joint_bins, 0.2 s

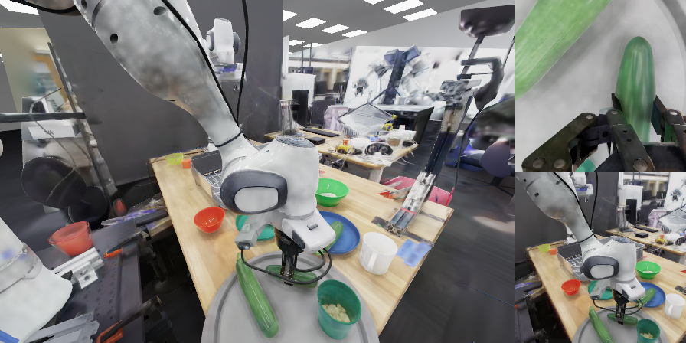R joints -22 33 -4 -123 5 156 24, 500 -252 25, 0 0 -100, 81 59 0, 31. Camera 288 -444 448, 51 75 -43, 81 -58 -5

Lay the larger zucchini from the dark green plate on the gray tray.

128 128 128 127 129 128 129 141
